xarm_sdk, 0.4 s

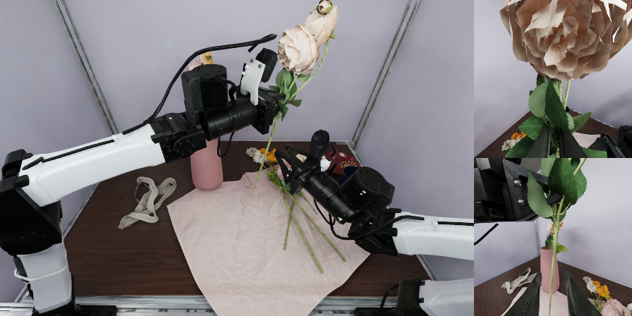R 259 -113 338, 75 62 25, 64 -77 -3, 34. L 298 -98 456, 54 -84 5, -84 -55 -6, 8. Camera -157 0 667, 77 0 -64, 0 -100 1
right.set_servo_cartesian([259.0, -112.8, 337.7, -6.0, -75.5, -134.4])
right.set_gripper_position(304)
left.set_servo_cartesian([298.4, -98.3, 455.7, -52.0, -85.6, 175.1])
left.set_gripper_position(74)

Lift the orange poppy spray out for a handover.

right.set_servo_cartesian([255.2, -126.4, 286.6, -79.4, -87.1, -64.0])
left.set_servo_cartesian([292.5, -63.4, 514.7, -21.0, -80.6, 146.9])
left.set_gripper_position(0)
